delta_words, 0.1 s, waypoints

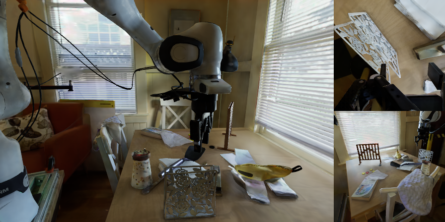R 110 216 483, 1 100 1, 51 -1 86, 64. Camera 424, 0 21 98, 100 -1 0

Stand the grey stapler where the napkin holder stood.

R right 26 down 1 away 22 tipnear 1 cw 21 tipleft 1 close 1
